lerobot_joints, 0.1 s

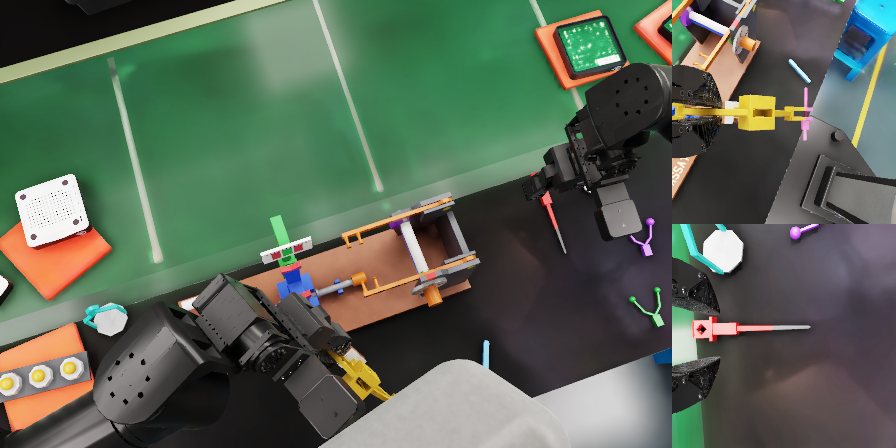R joints -70 -62 89 -74 61 -59 32, 408 -415 47, 4 1 -100, 7 100 1, 43. L joints -48 44 -63 -138 -18 18 -89, 251 4 236, -14 -33 -93, -41 88 -25, 8. Camera 153 38 1142, 28 -9 -96, -32 -95 0
{"right_j1.pos": -69.5, "right_j2.pos": -61.7, "right_j3.pos": 89.0, "right_j4.pos": -73.7, "right_j5.pos": 60.8, "right_j6.pos": -58.9, "right_j7.pos": 31.5, "right_grip.pos": 47, "left_j1.pos": -47.8, "left_j2.pos": 44.3, "left_j3.pos": -62.9, "left_j4.pos": -138.2, "left_j5.pos": -18.4, "left_j6.pos": 18.1, "left_j7.pos": -89.5, "left_grip.pos": 8}

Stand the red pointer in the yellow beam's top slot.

{"right_j1.pos": -70.1, "right_j2.pos": -60.5, "right_j3.pos": 89.7, "right_j4.pos": -71.7, "right_j5.pos": 62.3, "right_j6.pos": -59.8, "right_j7.pos": 31.2, "right_grip.pos": 47, "left_j1.pos": -47.8, "left_j2.pos": 44.3, "left_j3.pos": -62.9, "left_j4.pos": -138.2, "left_j5.pos": -18.4, "left_j6.pos": 18.1, "left_j7.pos": -89.5, "left_grip.pos": 0}
